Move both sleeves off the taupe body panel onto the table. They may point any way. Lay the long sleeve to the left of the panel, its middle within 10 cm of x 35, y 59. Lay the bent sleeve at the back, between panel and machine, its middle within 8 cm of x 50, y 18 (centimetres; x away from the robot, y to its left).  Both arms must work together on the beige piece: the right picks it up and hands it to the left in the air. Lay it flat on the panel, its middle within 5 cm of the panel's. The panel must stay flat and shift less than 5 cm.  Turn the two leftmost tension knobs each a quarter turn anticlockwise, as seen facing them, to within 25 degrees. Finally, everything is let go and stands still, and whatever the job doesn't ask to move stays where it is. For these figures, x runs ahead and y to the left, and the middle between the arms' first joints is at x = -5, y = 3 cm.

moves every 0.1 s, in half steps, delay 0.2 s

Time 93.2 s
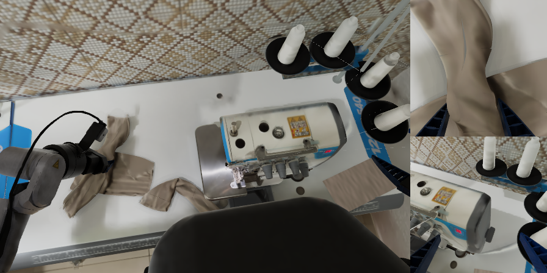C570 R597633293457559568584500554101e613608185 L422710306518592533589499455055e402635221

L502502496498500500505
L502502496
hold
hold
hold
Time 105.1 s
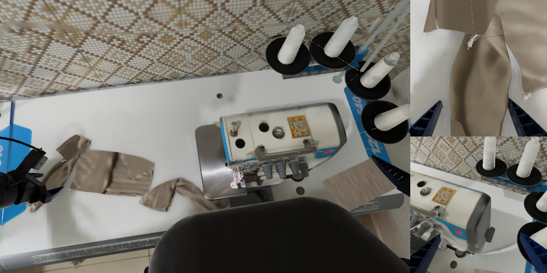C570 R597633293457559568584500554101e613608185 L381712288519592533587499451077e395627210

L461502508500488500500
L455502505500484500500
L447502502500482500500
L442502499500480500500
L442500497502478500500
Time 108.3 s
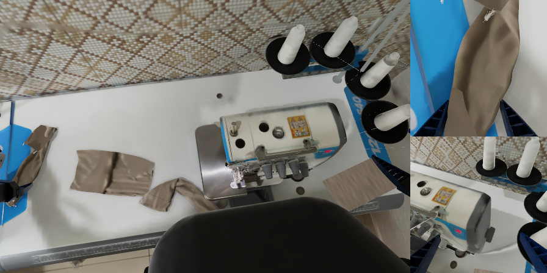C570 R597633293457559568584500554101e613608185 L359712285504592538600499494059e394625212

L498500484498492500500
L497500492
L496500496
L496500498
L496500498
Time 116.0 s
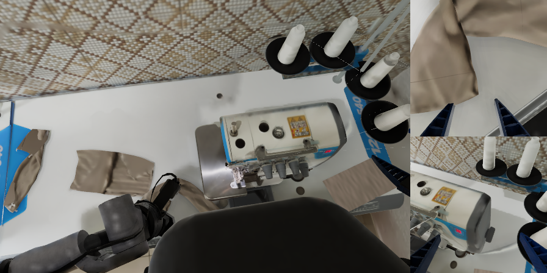C570 R597633293457559568584500554101e613608185 L470711263512598518586499449048e404636224

L495500544502506500500
L497500544502506498500e498480536
L501500544504506498500e498478538
L497502542504506500500
L503502541502508500500
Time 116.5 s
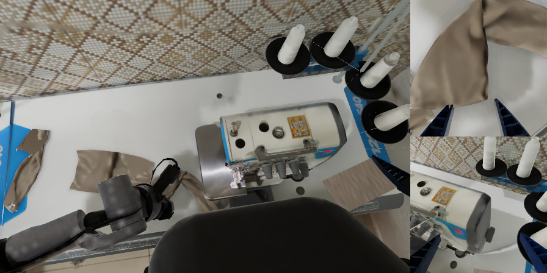C570 R597633293457559568584500554101e613608185 L469711274514597519583499444048e404632232

L507500541502508498500
L509498543504506496500
L503500527
L501500508e503494512
Le501494508
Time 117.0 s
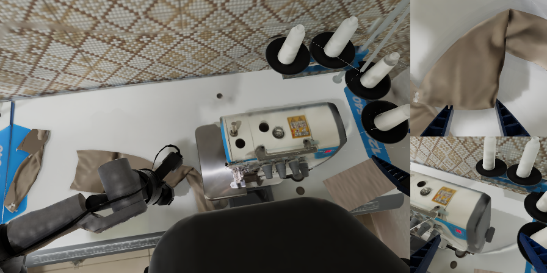C570 R597633293457559568584500554101e613608185 L470711284516596521579500439048e405630238

hold
hold
hold
hold
hold
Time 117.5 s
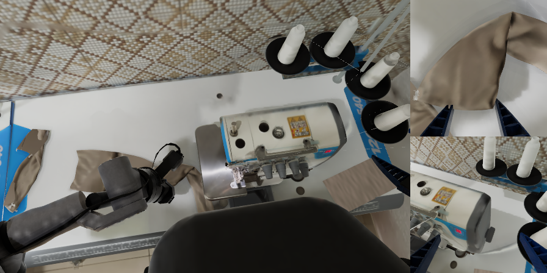C570 R597633293457559568584500554101e613608185 L470711285517596521579500439048e405629239

hold
hold
hold
hold
hold
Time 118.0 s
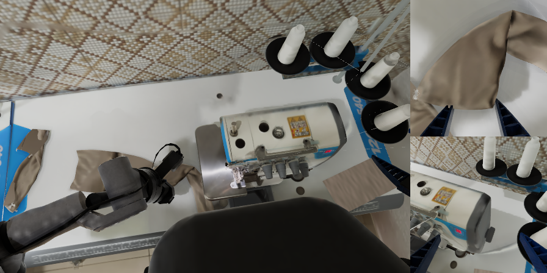C570 R597633293457559568584500554101e613608185 L470711284516596521579500439048e404629239

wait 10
L502498484502500498500
L502496466504498496500
L520498448505498494500
L537500444507496495500
L548502453507496495500
L552502464507498493500
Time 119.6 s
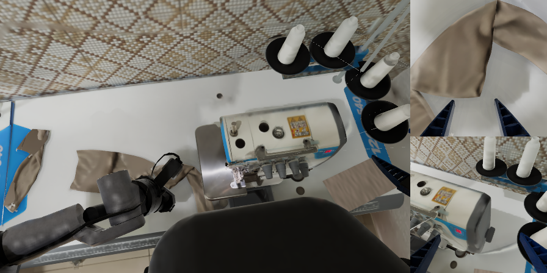C570 R597633293457559568584500554101e613608185 L472711278518595525581501441048e403631234

L547500493509496491500
L543500513509496491500
L531500528509496493500
L521500529507498495500
L507500531
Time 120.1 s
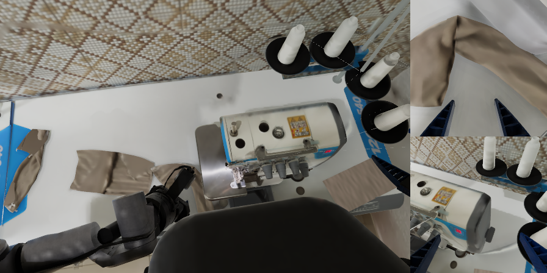C570 R597633293457559568584500554101e613608185 L483711276523591533583500444048e407637231

L498498536
L496496538
L496496538
L494498536502500498500
L494498536
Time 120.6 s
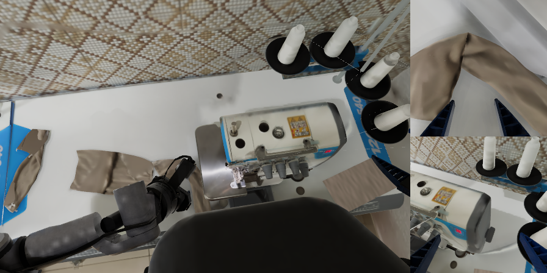C570 R597633293457559568584500554101e613608185 L483711284524591535583500444048e408637233

L490498539
L487496545504500500500
L482496548
L480498550
L478498554
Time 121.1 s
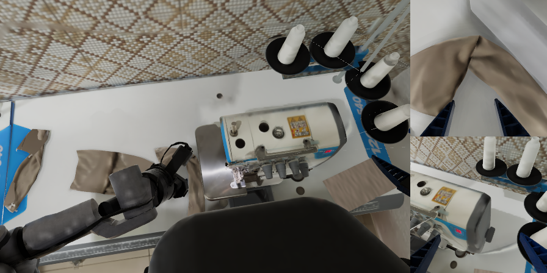C570 R597633293457559568584500554101e613608185 L481711293525590536583500444048e408635237

L480498554502498498500
L480498552
L480498550
L488496531e506502503
L497496512e503508494
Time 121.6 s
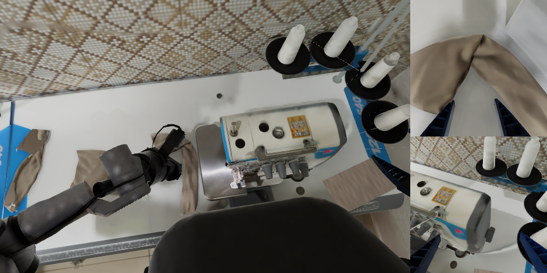C570 R597633293457559568584500554101e613608185 L476711305525589537583499445048e408632242

L504502498
hold
hold
hold
hold
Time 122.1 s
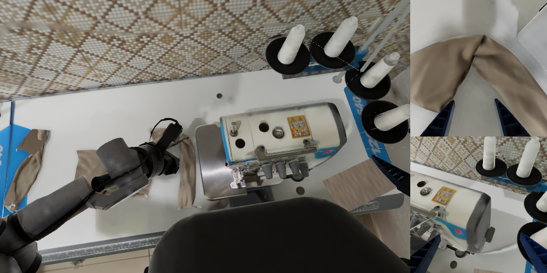C570 R597633293457559568584500554101e613608185 L475711308525589538584500445048e409632242

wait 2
L501500494500518502505
L501500490498536502505
L501498490498544502515
L503498488498546504513
L502498484498544504521
L498498486498540504515
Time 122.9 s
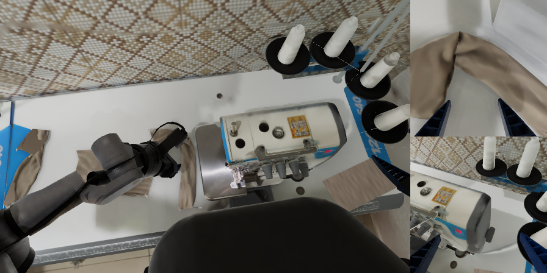C570 R597633293457559568584500554101e613608185 L476711305533590528566500425060e408628245

L493498487497532506520e501492510
L493498489499526506513e503496506
L490498513500510500507
L480500536500496500500
L474498553500490498500
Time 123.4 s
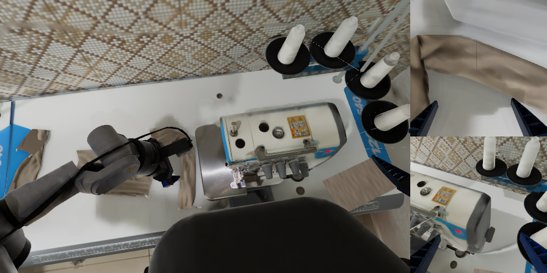C570 R597633293457559568584500554101e613608185 L476711301536592516540500408088e408625248

L476496554502490498500
L474496555502488498500
L476496552502490498500
L474496553502490498500
L474496553502490498500
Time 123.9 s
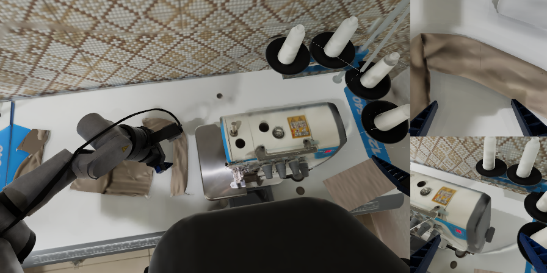C570 R597633293457559568584500554101e613608185 L469711313535592519547500412089e410624251

L474494553502490496500
L474494553502490496500e521508512
L472496553502490498500e523508515
L472498549500490498500
L471498547500490498500
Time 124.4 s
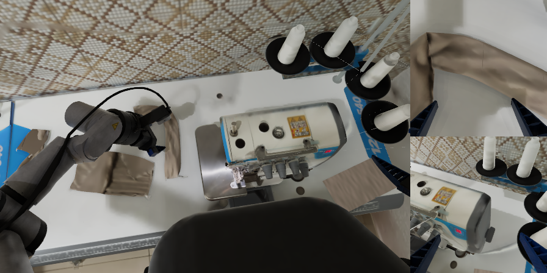C570 R597633293457559568584500554101e613608185 L461711326535591523554500416089e414624255

L472494551502490496500
L472496549502490496500
L472494549502490498500
L486494531500494498500
L498494514
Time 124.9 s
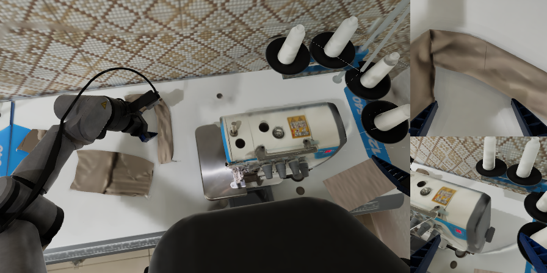C570 R597633293457559568584500554101e613608185 L454711337535590526560500420089e420624259

L504498504
L502496502
L502496502
L500496502
hold
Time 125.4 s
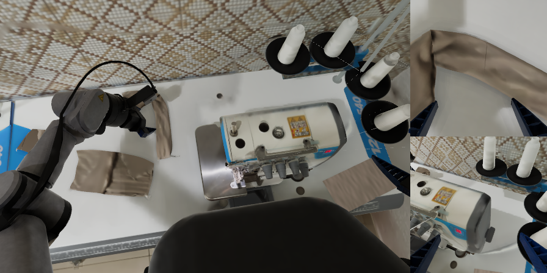C570 R597633293457559568584500554101e613608185 L453711340535590527561499421089e423624262

hold
hold
hold
hold
hold
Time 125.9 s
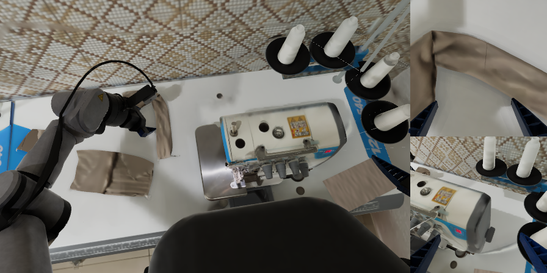C570 R597633293457559568584500554101e613608185 L453711340535590527561499421089e422623262

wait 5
R523514497500498500460 L497480492502500500474
R543530493500496500460 L492458483502498498474
R570548488498496502460 L483438468509496491484
R586560486498494502469 L484422462514494485500
R598566485498494502482 L482408450516494480492
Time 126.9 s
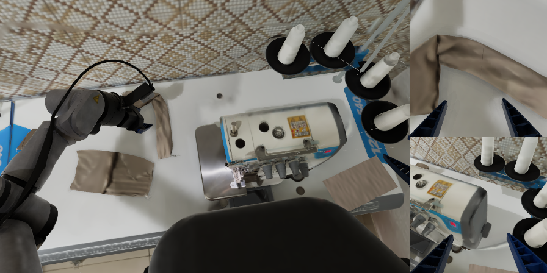C570 R603637292456560567583499556062e614609186 L452704338537588529563500422065e415621257

R600568485498492502493e528486535 L487398440517494474492
R600574485e532480540 L480392427519492470495
R599584481494500499500 L481388421519492470500e434470370
R586592484496504500500 L488388414521498472500e449468365
R576598490498508500500 L498388411527502473500
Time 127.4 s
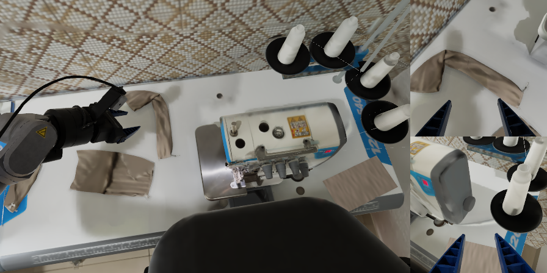C570 R628654287452561563579499561038e618610194 L449677324553572545567497426056e394614233

R559608491498516502500e506522535 L507396406531506475500
R547614493498520502500e501526530 L513404401531508479500
R538620486496522502500 L517410401532508481500
R531616491498524502500 L521412406534510482500
R523594495498520502500 L517430423526508485500
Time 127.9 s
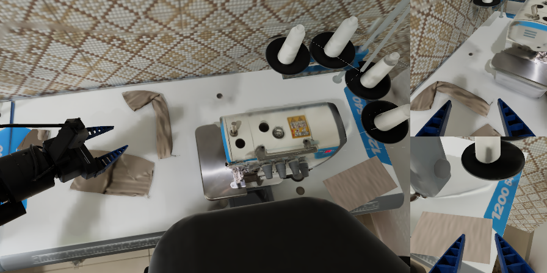C570 R645681284460562567585499552038e620616204 L452648301570544556561504421056e387607200

R516572498500514502500 L512444443519504488500
R508536501500508500500 L505472470511502495500
R500514502 L499494492
hold
hold
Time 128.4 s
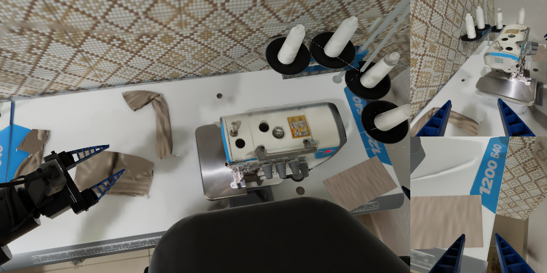C570 R650698283469563571592500540038e617625210 L456634286577527558557513419056e395614181

hold
R495522511504502502500
R489544525510506503500
R487546527508506505500
R490538521504504504500
R494532517
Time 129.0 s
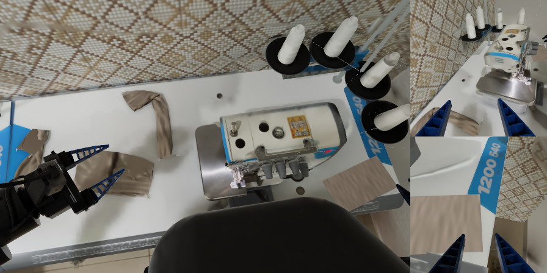C570 R649704285470560574592499538038e616628214 L456634286577527558557513419056e395614181

R496532516
R499516512502500500462
R499502510502502502462
R500502500500500500476
R498504498498500500492
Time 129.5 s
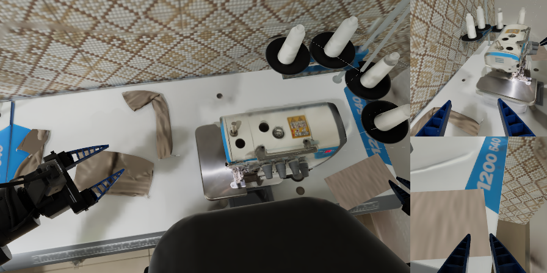C570 R648710289470558575593500537016e616630227 L456634286577527558557513419056e395614181

R498502498498500500492
R498502496500500500492
R500502496e501498508
hold
hold
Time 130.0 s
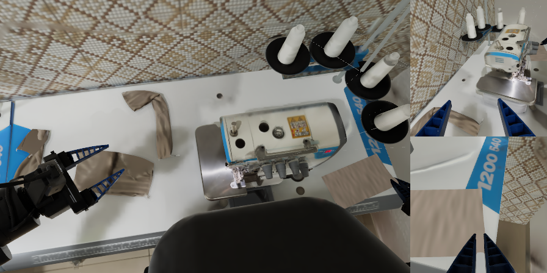C570 R648710288470558575593500537009e616630226 L456634286577527558557513419056e395614181

hold
hold
hold
hold
hold
hold
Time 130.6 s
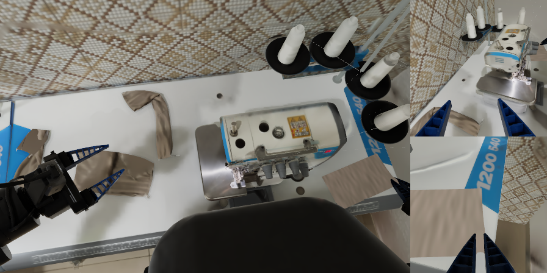C570 R648711288470558575593500537009e616630227 L456634286577527558557513419056e395614181

hold
hold
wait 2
R490472497496496498492
R483444492490490497492
R470408483489484493492e504456360
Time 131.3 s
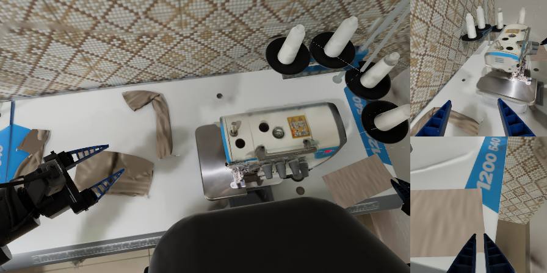C570 R648710289470559575593500537009e616629225 L456634286577527558557513419056e395614181

R464390478487482490492e513432383
R464390478487480490492
R470392481487482488492
R471388487490482485492
R467386488494482479492
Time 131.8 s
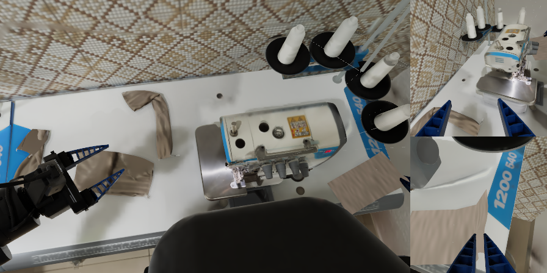C570 R641689286465568564588501548009e618617201 L456634286577527558557513419056e395614181

R464376494499482474492
R460370496502480468492
R458366499504478466492
R456366499504478468492
R447370504509470471492
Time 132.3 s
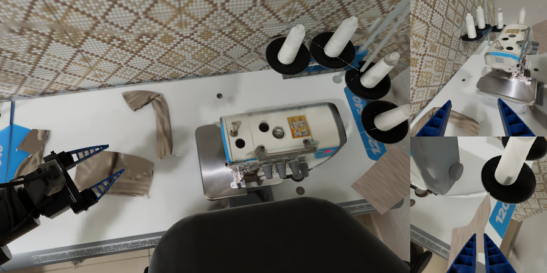C570 R632659284471577557578485561009e619597189 L456634286577527558557513419056e395614181

R438372511513460473492
R428376518516452482492
R421380525518446484492
R416384529520444486492
R416386531521444488492e525460547
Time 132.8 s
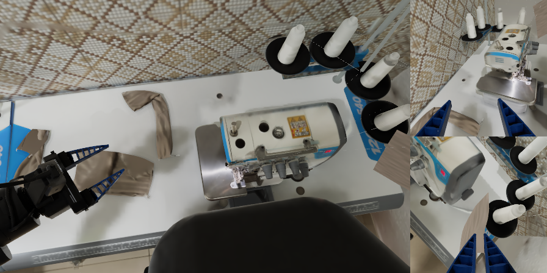C570 R617627286469578555549464579009e618586187 L456634286577527558557513419056e395614181

R408392530521444490492e522450553
R404402527517444488492
R386416527517446490492
R372426530519448492492
R362446529517450494492
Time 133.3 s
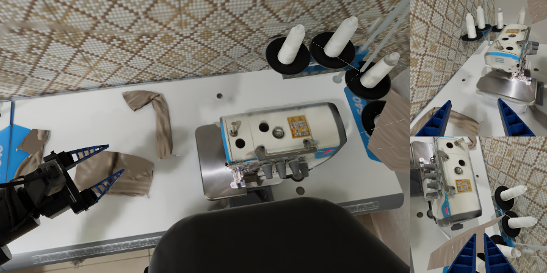C570 R593601293450573547503447585009e624578201 L456634286577527558557513419056e395614181

R356458528515454496492
R352468524511458495492
R351472519511460495492
R352482513509462495492
R354492508505466494492
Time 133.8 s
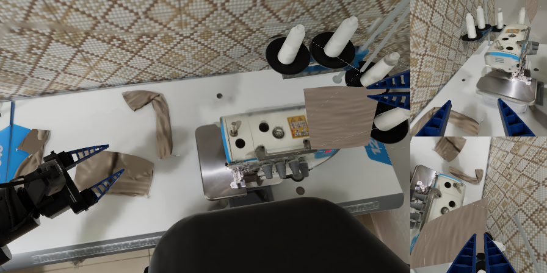C570 R559589301437570534469438572009e627570225 L456634286577527558557513419056e395614181

R357504500499472494492
R358510494495476491492
R360516490495478489492
R360518490495480491492
R360522488493480491492e402446588
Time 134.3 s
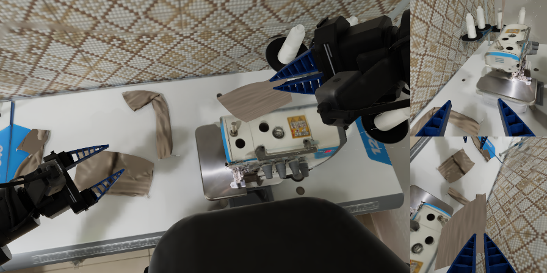C570 R523590304435573518450440562009e617560252 L456634286577527558557513419056e395614181

R362526489491480489492e387446578
R386542491491488487492
R405558489491492489492
R437578487489496491492
R457590487487500490492
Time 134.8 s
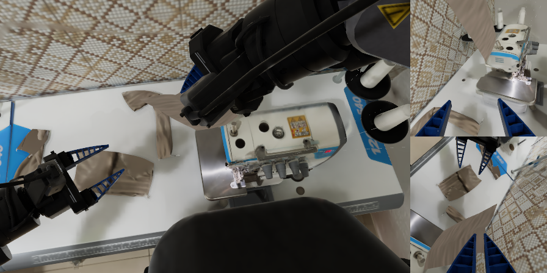C570 R491598303439579505437449559009e595551273 L456634286577527558557513419056e395614181

R475600487487504490492
R479600486489506491492
R486590484489504491492
R488580485489502493492
R493546489494502495492
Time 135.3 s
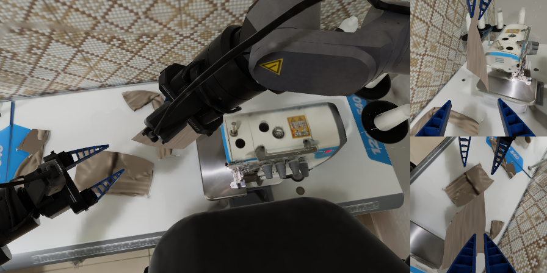C570 R482620301445584499436459565009e583554281 L456634286577527558557513419056e395614181

R499518492
R497500494
R499498494
R499498494
R498498496
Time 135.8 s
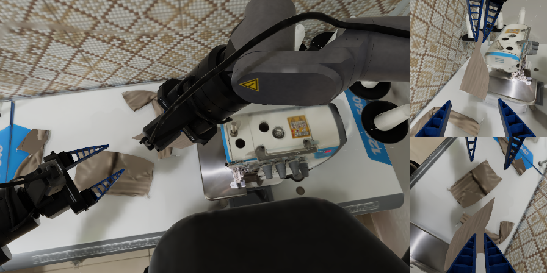C570 R481628300448585498436463567009e580555284 L456634286577527558557513419056e395614181

hold
hold
hold
hold
hold
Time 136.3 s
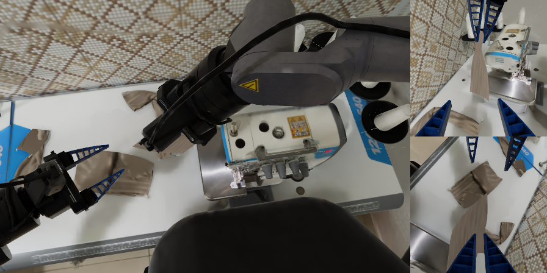C570 R481628300448585497436463567009e580555284 L456634286577527558557513419056e395614181

hold
hold
hold
hold
hold
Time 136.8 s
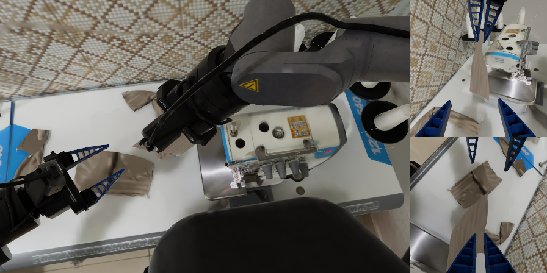C570 R481628300448585497436463567009e580555284 L456634286577527558557513419056e395614181

hold
hold
hold
hold
hold
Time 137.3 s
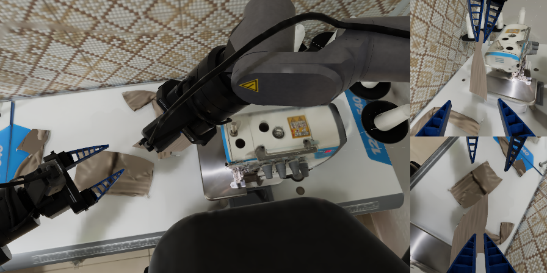C570 R481628300448585497436463567009e580555284 L456634286577527558557513419056e395614181

hold
hold
hold
hold
hold
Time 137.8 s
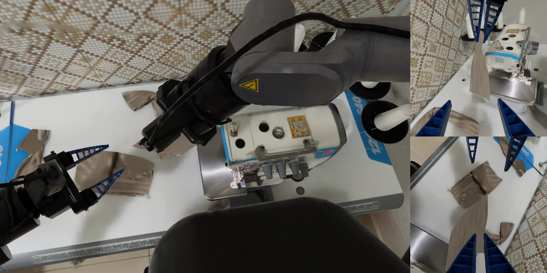C570 R481628300448585497436463567009e580555284 L456634286577527558557513419056e395614181

hold
hold
hold
hold
hold
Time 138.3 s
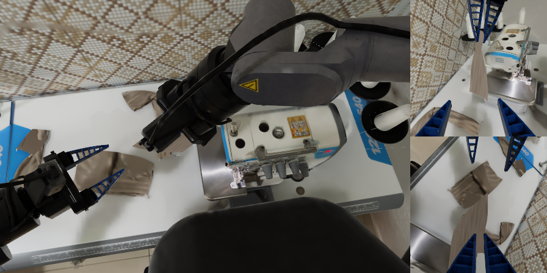C570 R481628300448585497436463567009e580555284 L456634286577527558557513419056e395614181

hold
hold
hold
hold
hold
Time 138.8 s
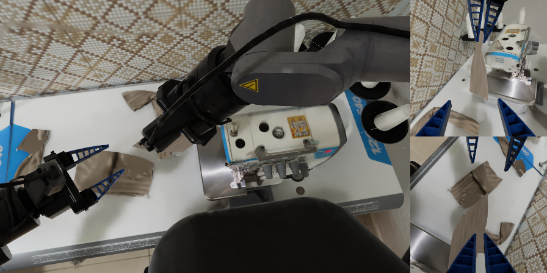C570 R481628300448585497436463567009e580555284 L456634286577527558557513419056e395614181

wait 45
L520508516
L542516535
L552514536
L549512532
L545512529
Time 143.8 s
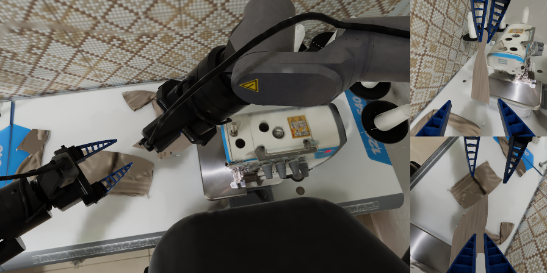C570 R481628300448585497436463567009e580555284 L460637291576527559558512420056e393615186

L541510527
L525504513500502500460
L510500503500502500460
L502500500500500500460
L502500500500500500477
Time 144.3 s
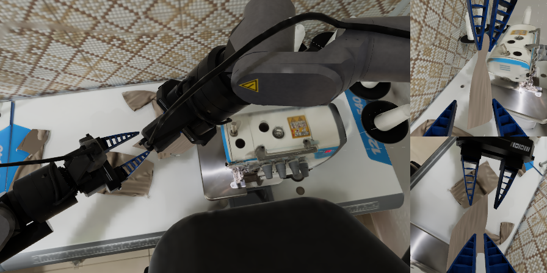C570 R481628300448585497436463567009e580555284 L469639297577527558558512419033e390615195

L500500500500500500492
L500500500500500500492
L500500500502500500492
hold
hold
